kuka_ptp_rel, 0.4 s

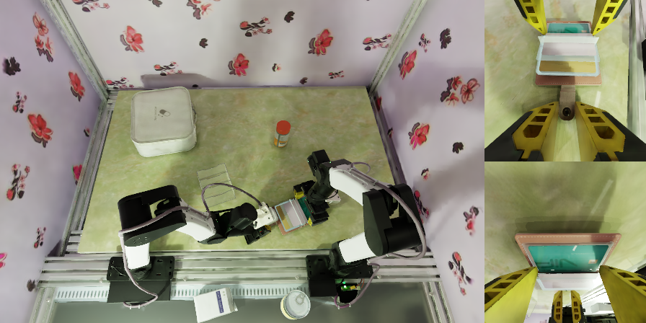R joints 13 84 40 -48 -14 83, 187 -218 31, -9 23 -97, -94 -35 0, 84. L joints -72 107 36 31 -1 -1, 140 -86 14, 27 -71 -65, -94 -35 0, 20. Camera -170 0 972, 50 -1 -87, -1 -100 0

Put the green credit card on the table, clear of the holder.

R: PTP_REL {A1 -1.62, A2 -0.65, A3 0.83, A4 -1.88, A5 0.07, A6 -1.66}
R: GRIP(82.3)
L: PTP_REL {A1 0.00, A2 -0.05, A3 0.01, A4 -0.06, A5 0.01, A6 0.00}
L: GRIP(16.1)
